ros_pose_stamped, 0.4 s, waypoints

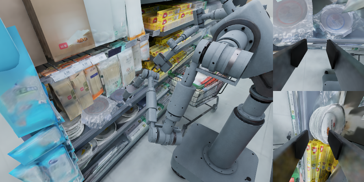R 550 -95 168, 54 7 -84, 83 8 55, 46. L 499 317 152, 50 1 -87, 1 -100 0, 46. Camera -89 891 850, 52 -60 -61, -76 -65 0
right_pose: {position: {x: 0.5504, y: -0.0948, z: 0.1677}, orientation: {x: 0.642, y: 0.711, z: 0.216, w: 0.188}}
right_gripper: {position: 0.0458}
left_pose: {position: {x: 0.4985, y: 0.3167, z: 0.1520}, orientation: {x: -0.966, y: -0.003, z: -0.257, w: 0.002}}
left_gripper: {position: 0.0462}

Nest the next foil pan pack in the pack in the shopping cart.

right_pose: {position: {x: 0.5586, y: -0.0915, z: 0.1663}, orientation: {x: 0.631, y: 0.720, z: 0.218, w: 0.189}}
right_gripper: {position: 0.0453}
left_pose: {position: {x: 0.4999, y: 0.3152, z: 0.1531}, orientation: {x: -0.965, y: -0.004, z: -0.261, w: 0.001}}
left_gripper: {position: 0.0450}
